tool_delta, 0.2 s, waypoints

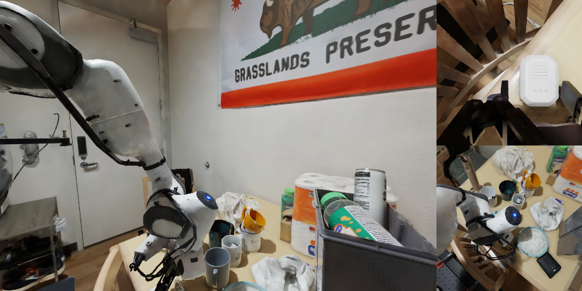R -175 505 467, -43 90 7, 20 2 98, 62. Camera 534, 0 12 99, 100 0 0

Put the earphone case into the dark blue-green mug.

R491507507498498498499
